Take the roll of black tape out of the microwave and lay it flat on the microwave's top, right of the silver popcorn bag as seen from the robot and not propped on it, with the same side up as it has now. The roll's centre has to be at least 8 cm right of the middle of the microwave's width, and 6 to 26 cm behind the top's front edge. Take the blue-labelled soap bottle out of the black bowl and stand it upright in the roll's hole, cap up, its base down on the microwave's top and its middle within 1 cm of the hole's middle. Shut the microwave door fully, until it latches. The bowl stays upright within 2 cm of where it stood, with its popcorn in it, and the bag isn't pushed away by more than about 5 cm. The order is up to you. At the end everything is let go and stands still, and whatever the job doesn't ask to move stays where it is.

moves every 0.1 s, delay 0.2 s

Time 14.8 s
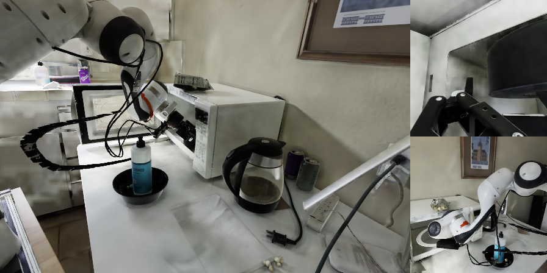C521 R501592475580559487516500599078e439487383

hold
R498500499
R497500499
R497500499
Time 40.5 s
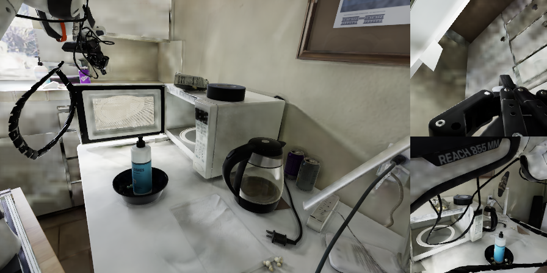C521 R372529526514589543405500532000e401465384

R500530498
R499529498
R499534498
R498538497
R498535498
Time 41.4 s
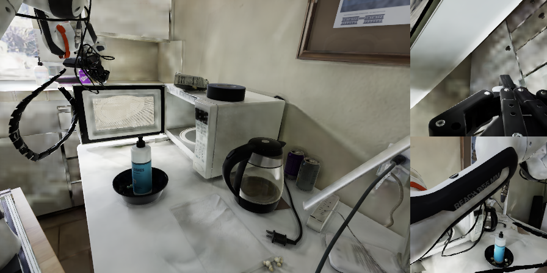C521 R374547521516590541406501535000e403464383

R511496462504505500500
R508495469504503500500
R512497464503504499500
R513498461504504499500
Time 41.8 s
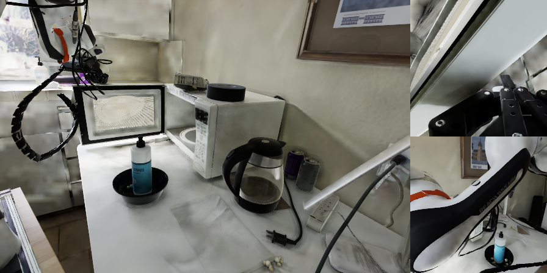C521 R377547512519589542408500540000e403458377

R509498470503503500500
R512498467503503500500
R515498464504503500500
R511498471504502500500
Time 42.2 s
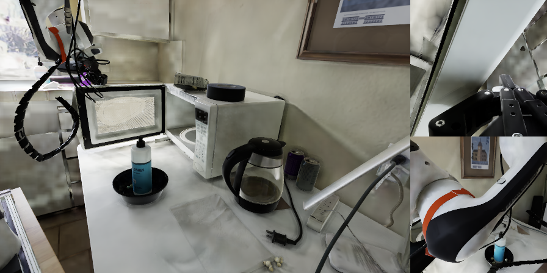C521 R382547503522588542411501545000e402451369

R515498468504503500500
R518498466504504500500
R518497467504504500500
R522497466504504500500
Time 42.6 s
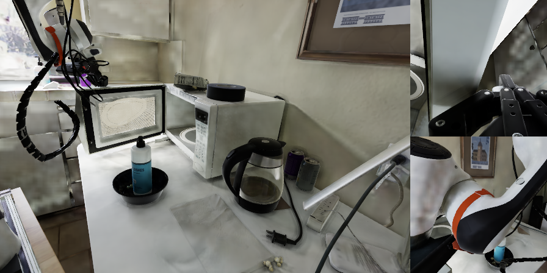C521 R388548493525587543413501550000e401446361

R524497466504504500500
R525497466504504500500
R528497468504504500500
R530497469504504500500
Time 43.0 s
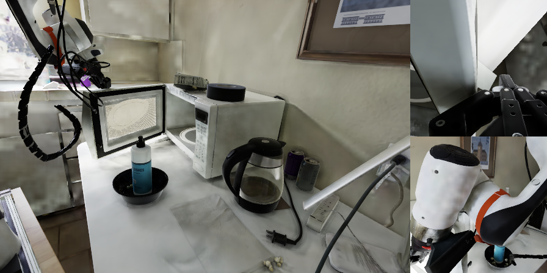C521 R398548483530586543417501556000e399442352

R529497472504504500500
R531497475504504499500
R532497478504504499500
R532496481504504499500
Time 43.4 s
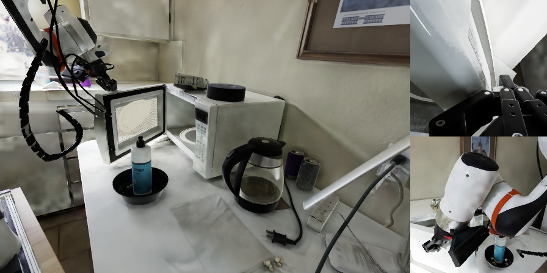C521 R410548474534584542421501562000e397440344

R534497484504504499500
R536497487504503499500
R536497490504503499500
R537498494503503499500
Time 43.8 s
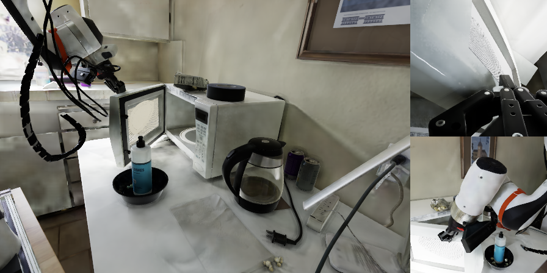C521 R423547467538583541426501568000e396439339

R538498497503503499500
R537498499503503499500
R539498503504503498500
R540499506504503498500
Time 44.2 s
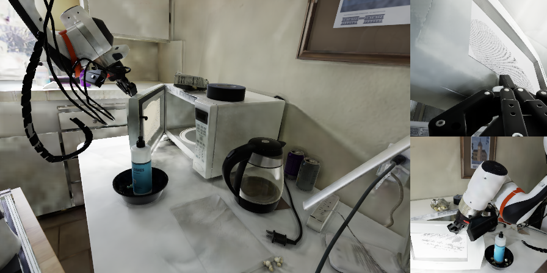C521 R437547462543582539432501573000e396438337

R539500510504503499500
R540500516503502499500
R541501522503502500500
R537502526503501500500
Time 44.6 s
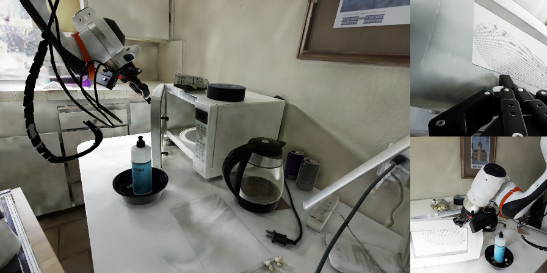C521 R451546459548579537437501578000e399438338

R537504530503501500500
R538505533503501500500
R536505534
R533505535502500500500
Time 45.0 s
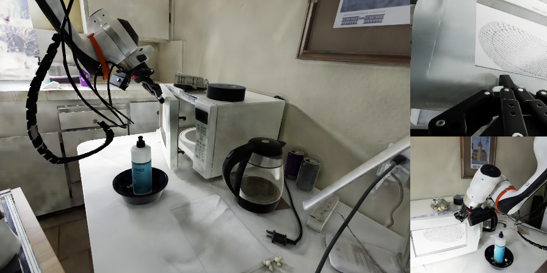C521 R463545461551578536441501581000e403440341

R522505531
R519505530
R516505528501498500500
R517504527
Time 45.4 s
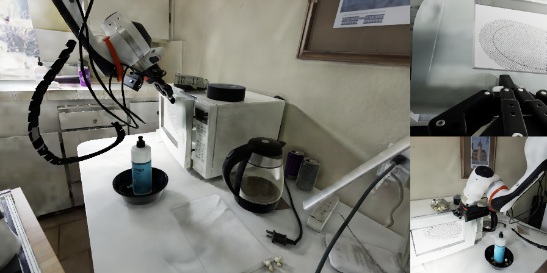C521 R472546464552578536444500583000e408441344

R500500500500500500500
R500500500
hold
R499499502
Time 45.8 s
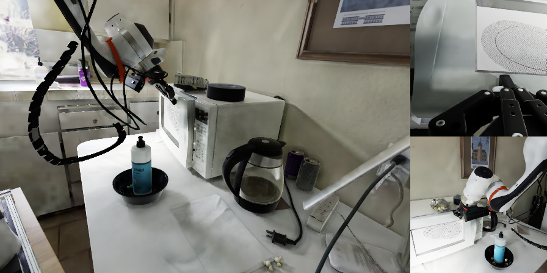C521 R473546463552578535445499584000e408441345

R498498505
R497498506
R497499507
R497499507
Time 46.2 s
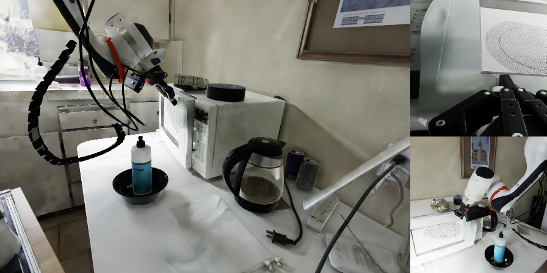C521 R473546462552578534446499584000e408441344

R501499509
R505499511
R509499514
R513499516
R517499518
R521499520
R523499521
R524499522
R525499522
R525499523
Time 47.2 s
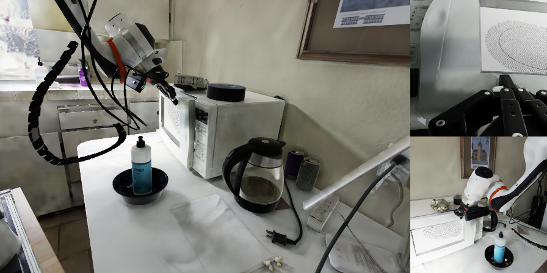C521 R474546462552578534446499584000e409441345

R526499524
R526500524
R523500523
R519500521
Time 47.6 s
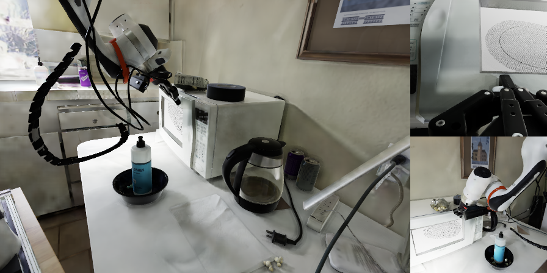C521 R477546464552578534446500584000e410442346

R517499519
R518499519
R518499519
R518499519
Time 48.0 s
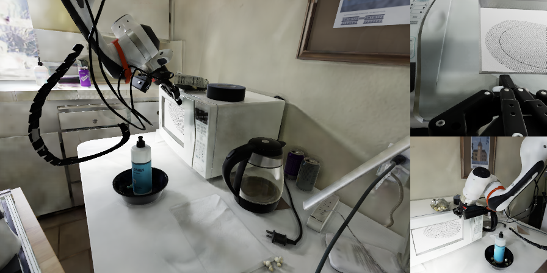C521 R478546464552578534446499584000e411442347

R518499519
R518499519
R518499519
R505499511500498500514
R492499503500498500506
R491499502
R480499492500499499504
R468501483500500499509
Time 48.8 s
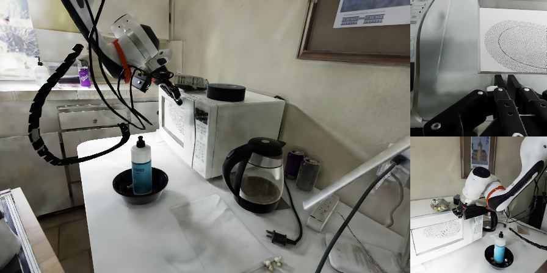C521 R477546465552578534446499584006e410442346

R458501475500502499506
R466500478
R468501472500506497511
R471504468500510495512
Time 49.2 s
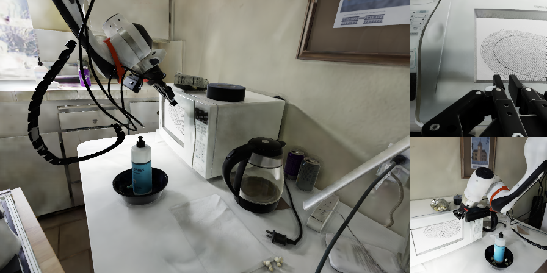C521 R469547461552578534446499584015e406440343

R470507466500512495510
R468508463500515494511
R469509461500518493510
R476506469500515494508
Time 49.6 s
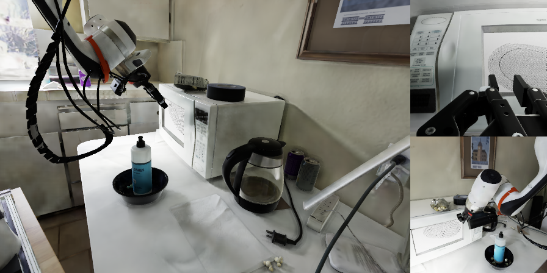C521 R461549452559576528457501590029e400439338

R476506469500516493510
R476507466501518493510
R480507472501515494509
R475509470500516495510
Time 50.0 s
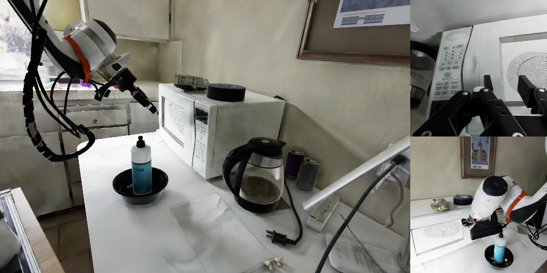C521 R454551442568572516474503596047e395438335

R474510467500518495510
R477509473500515496508
R474510471500516495511
R473511468500518495511
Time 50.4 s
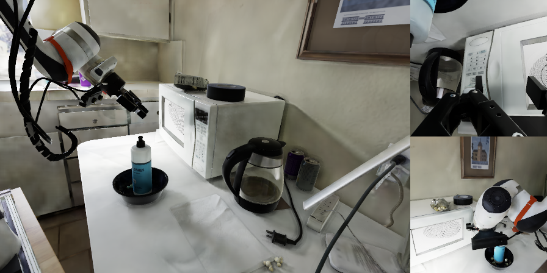C521 R448554433574567504491503600057e392438335

R476511473500515496508
R474513474500515497510
R475515475500515497510
R476516476500515498510
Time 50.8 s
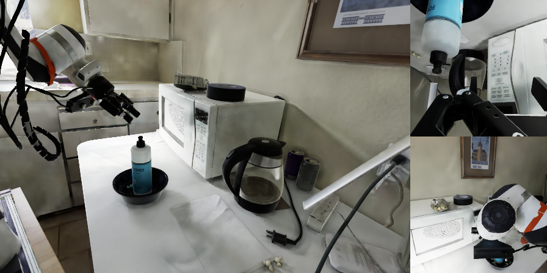C521 R442555423578562493508502600068e390438335

R480514485499511499500
R482513488499509499510
R484512490499509500510
R484512491499508500510
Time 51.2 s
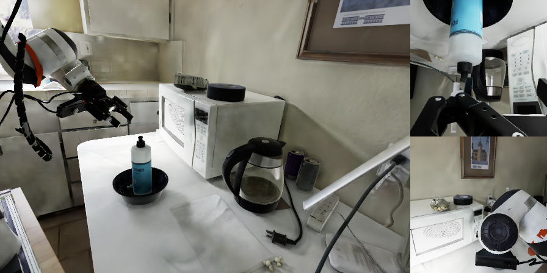C521 R438557416579559484520500598078e390438337

R484511493498507500500
R484510495498506501500
R485509497498506501500
R485509498499506501500
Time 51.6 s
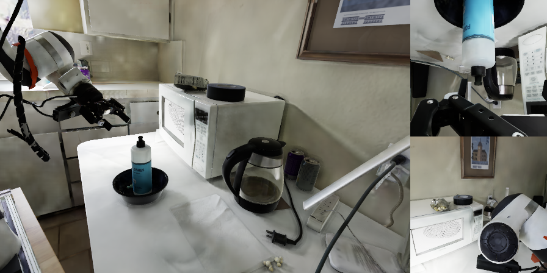C521 R436558412579557478527499596089e391439339

R485508498499506501500
R486508499499505502500
R487508501498504502500
R489507503498502502500
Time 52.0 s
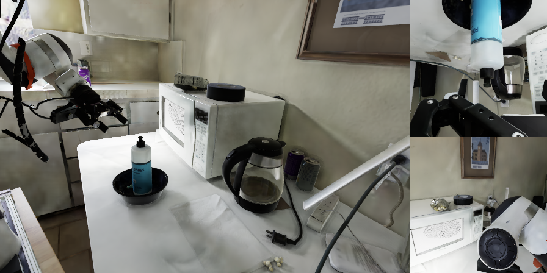C521 R434559410579556475532498595089e391439340

R490506505498502502500
R491506505498501502500
R491506505498501503500
R491506505499501503500
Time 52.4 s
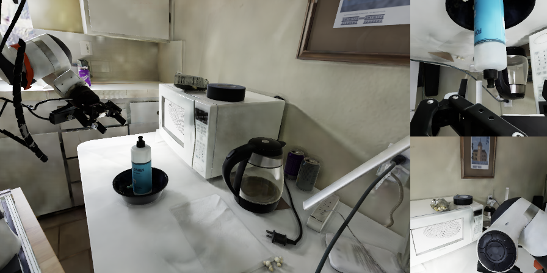C521 R434559409579556474533498594089e392439341

R492505505
R495503503
R498502502
hold
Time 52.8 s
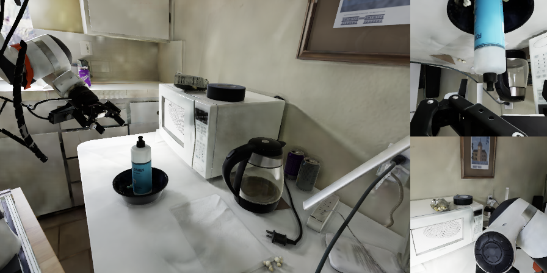C521 R431561410577557473533500594089e392439342

hold
hold
R501499499
R501499499
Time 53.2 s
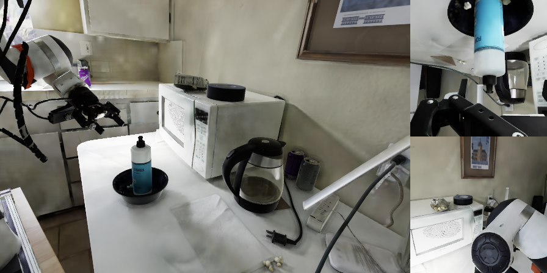C521 R431561411577557472534500594089e393439343

R501499499
R501499499
R501499499
R501499499
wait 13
R511508495
R522516491
R532524487
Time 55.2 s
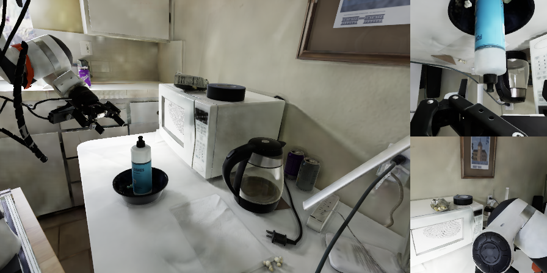C521 R432561410577557472534500594089e393439343

R539528486
R534526489
R532528491
R529528493
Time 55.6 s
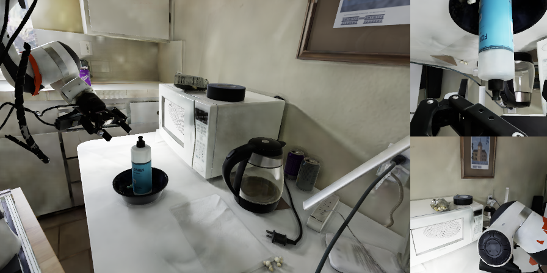C521 R441566405577557471534502594089e395439343

R527529495
R519525498
R517523499
R514521501
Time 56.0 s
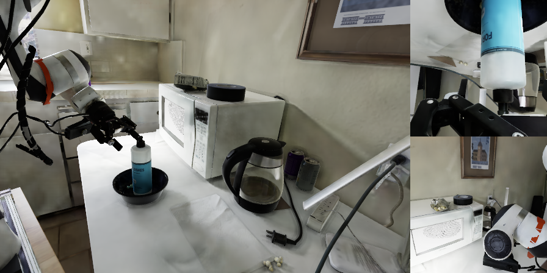C521 R449571401577557471534502594089e398440345

R514520501
R513519501
R512518501
R511518502
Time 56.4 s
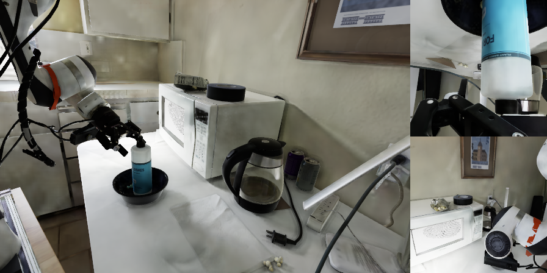C521 R453574400577557471534502594089e400441347

R510517502
R509517502
R509517502
R507515503
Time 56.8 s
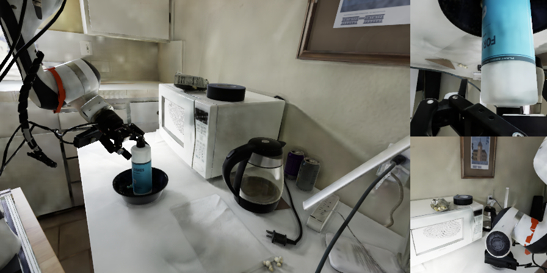C521 R456576399577557471534502594089e402441348

R505513503
R503512504
R502511505
R502511505
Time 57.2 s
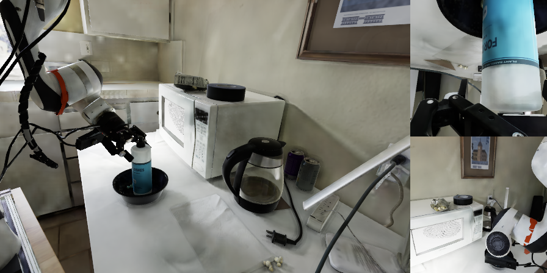C521 R457577399577557471534502594089e403442349

R502510505
R502510504
R501507503
R500503503
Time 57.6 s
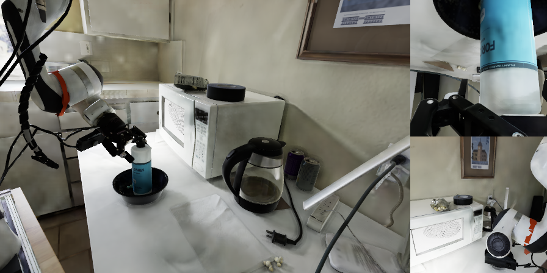C521 R457579399577557472534501594089e404442350

R500500504
R500498504
R500498503
R500498501
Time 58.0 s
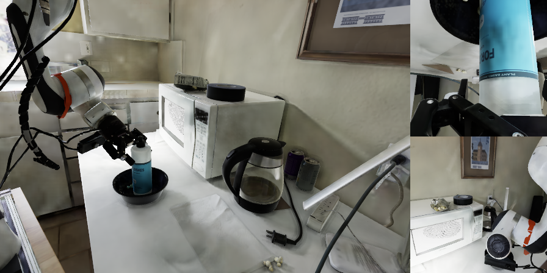C521 R458580400577558472534500594089e405443351

hold
hold
hold
hold
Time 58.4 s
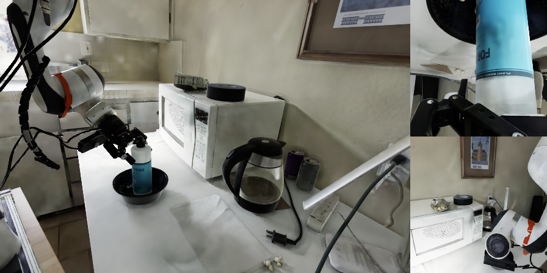C521 R458580400577558473534500594089e405443351

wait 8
R500499499499500499460
R500499499499500499460
R500499499499500500460
R499500499499500500460
R499500499500500500460
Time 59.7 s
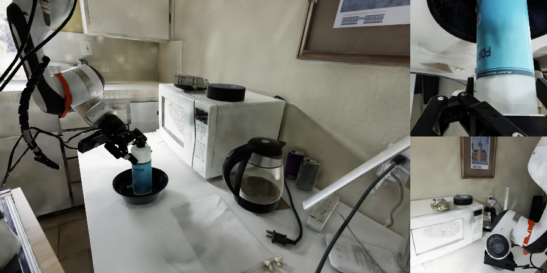C521 R458580400577557472534500594065e405443351

R499501499500500500460
R500501499500500500460
R500501499500500500460
hold
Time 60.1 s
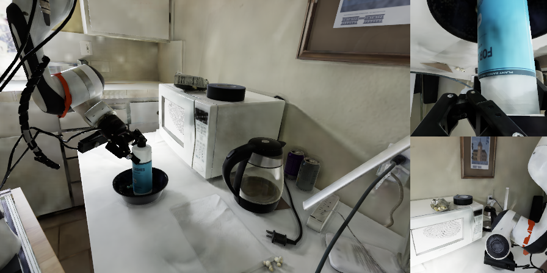C521 R458580400577557472533500594061e405442350

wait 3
R500485499
R500470499
R500448499
R500429500
R499438500
R498455498
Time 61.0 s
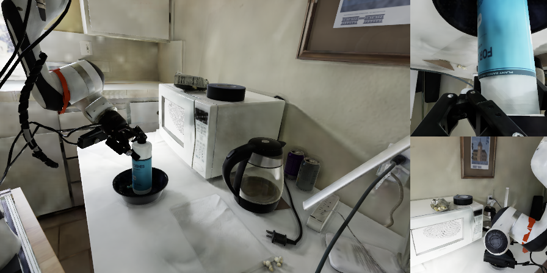C521 R458573400576558471535502594061e401441346

R497475495
R497488494
R497494496
R498495500
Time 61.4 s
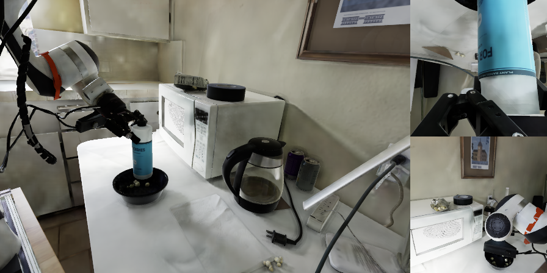C521 R458562400577557472534501594061e394438337

R499496502
R500497502
R500498502
hold
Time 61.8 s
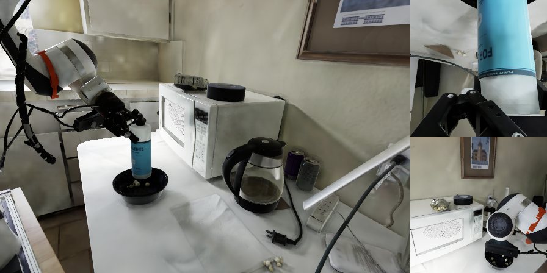C521 R458561400578557472534500594061e393438335

hold
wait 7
R504486504500498501490
R508470508500496500490
R513448514500494500490
